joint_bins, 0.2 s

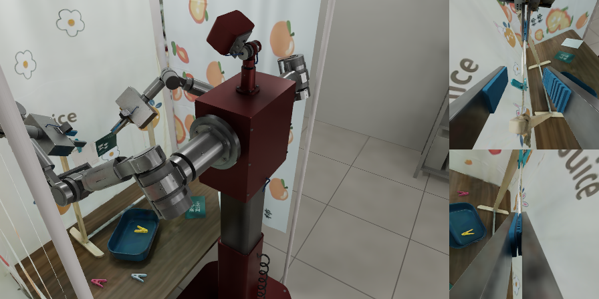R joints 161 -113 51 54 37 -70 137, 542 68 445, 43 63 -65, 86 -7 50, 1. L joints -146 -79 97 -71 -67 99 84, 541 228 493, 17 -79 -59, -90 12 -41, 46. Camera -437 756 1142, 46 -68 -58, -83 -56 0

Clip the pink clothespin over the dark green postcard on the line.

127 127 132 129 125 125 126 0 128 128 128 128 128 128 128 160
